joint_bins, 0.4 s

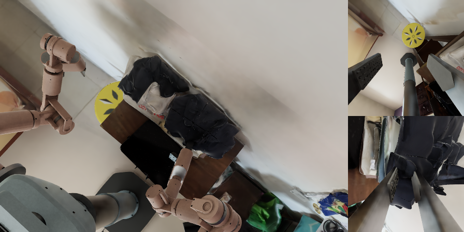R joints 2 93 -43 -108 20 72 39, 496 -163 221, 77 25 -59, 57 17 81, 23. L joints -128 -106 86 -103 25 138 -28, 427 425 226, 0 2 -100, 65 -76 -2, 82. Camera 312 -228 1608, 17 14 -98, 63 -78 0

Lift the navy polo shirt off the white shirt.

142 126 133 119 139 126 126 0 128 128 128 128 128 128 128 254
